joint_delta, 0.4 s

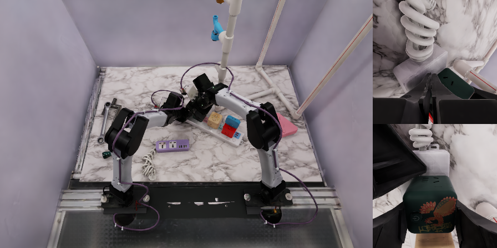R joints 33 123 99 -41 -8 -22, 402 -29 66, 26 35 -90, 83 -55 3, 58. L joints -30 115 65 3 2 -90, 413 24 42, 58 -36 -73, 62 -38 68, 0. Camera -168 44 968, 49 0 -87, -1 -100 0

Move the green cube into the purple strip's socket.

R500486538468496500459 L500520497469488500500
